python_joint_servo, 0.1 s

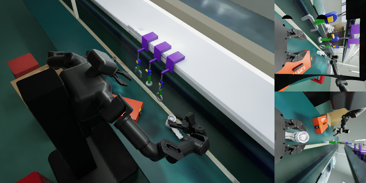R joints -26 -64 43 -68 -46 -26 86, 400 -282 103, -8 89 -45, 100 10 1, 57. L joints 44 55 22 -144 38 22 -32, 308 122 173, 43 -80 -43, -88 -47 0, 54. Camera -234 -789 1292, 37 54 -76, 82 -57 -1
right.servo_j([-0.457, -1.111, 0.759, -1.191, -0.797, -0.446, 1.507])
right.gripper.move(0.057)
left.servo_j([0.770, 0.958, 0.376, -2.512, 0.666, 0.386, -0.557])
left.gripper.move(0.054)

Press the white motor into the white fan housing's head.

right.servo_j([-0.456, -1.085, 0.759, -1.148, -0.797, -0.469, 1.526])
right.gripper.move(0.016)
left.gripper.move(0.055)
